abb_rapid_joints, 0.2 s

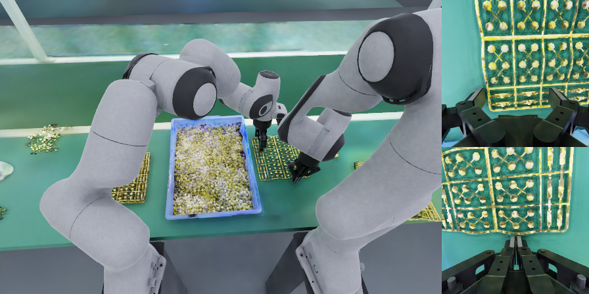R joints 15 1 -8 -171 47 164 -82, 269 -274 28, -8 19 -98, -3 -98 -19, 1. L joints -35 44 -10 -98 6 137 -1, 464 -164 16, -8 0 -100, -100 1 8, 85. Camera -236 50 858, 63 -4 -77, -7 -100 0
T_ROB_R: MoveAbsJ [15.1,0.5,-7.5,-171.2,46.9,163.6,-82.3], vmax, fine, tool0;
T_ROB_R: g_MoveTo 1.2;
T_ROB_L: MoveAbsJ [-34.6,43.9,-10.4,-97.6,6.2,137.2,-1.5], vmax, fine, tool0;
T_ROB_L: g_MoveTo 85.0;

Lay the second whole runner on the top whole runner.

T_ROB_R: MoveAbsJ [14.0,-3.7,-7.9,-173.6,41.1,162.7,-77.9], vmax, fine, tool0;
T_ROB_R: g_MoveTo 0.2;
T_ROB_L: MoveAbsJ [-34.0,43.3,-10.5,-96.8,6.0,135.7,-0.9], vmax, fine, tool0;
T_ROB_L: g_MoveTo 84.9;
